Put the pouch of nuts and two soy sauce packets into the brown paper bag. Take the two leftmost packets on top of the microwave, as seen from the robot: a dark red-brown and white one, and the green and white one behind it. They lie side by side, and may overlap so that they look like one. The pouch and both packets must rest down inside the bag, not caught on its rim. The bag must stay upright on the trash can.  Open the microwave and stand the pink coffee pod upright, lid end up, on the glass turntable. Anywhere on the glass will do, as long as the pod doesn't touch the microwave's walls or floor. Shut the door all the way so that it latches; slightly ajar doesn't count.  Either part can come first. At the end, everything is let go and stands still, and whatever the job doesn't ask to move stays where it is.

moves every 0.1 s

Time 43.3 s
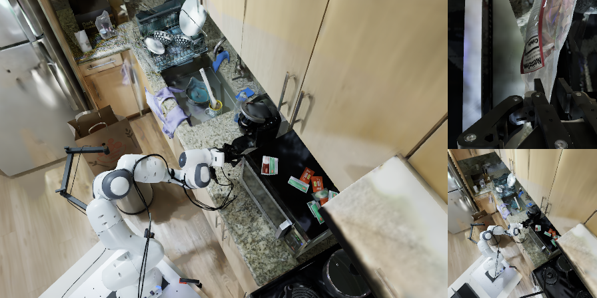C559 R534868468582546535461499592021e398800392

R511495510
R506498507
R503498506
R502498505
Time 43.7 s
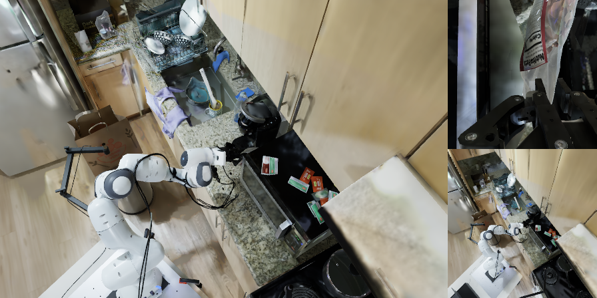C559 R535867469582546535461499592018e400800392

R502498505
R502498505
R502499503
R501499501
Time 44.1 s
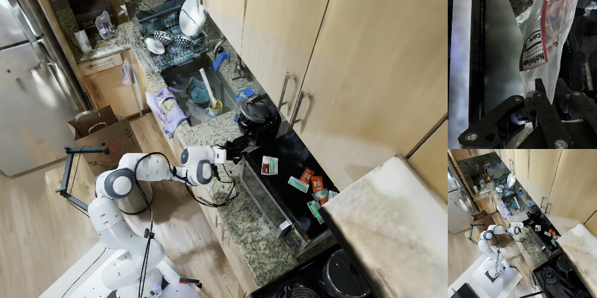C559 R536867470582546534462500592018e400801392

hold
R499500499500499501482
R499500500500499500482
R499500499499499500485
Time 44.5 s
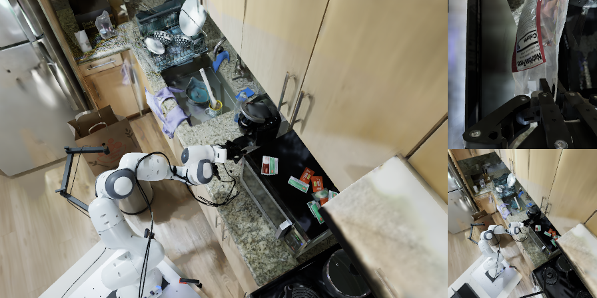C559 R536867471581547535461499592009e401800392

R500502497499500500492
R500502497499500500492
R500502497499500500492
R500502497
